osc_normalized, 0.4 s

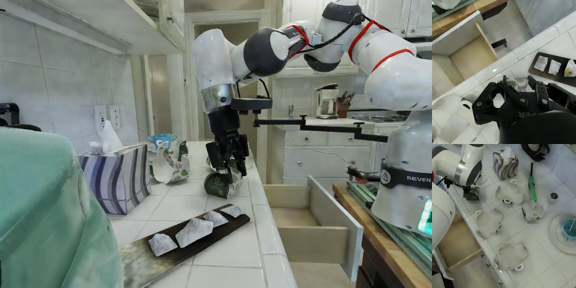R 437 64 262, -20 13 -97, 51 86 1, 62. Camera 428 550 450, 11 -97 -21, -99 -11 -2

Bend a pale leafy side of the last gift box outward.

[-0.073, 0.044, -0.034, -0.237, -0.402, 0.001, -0.05]
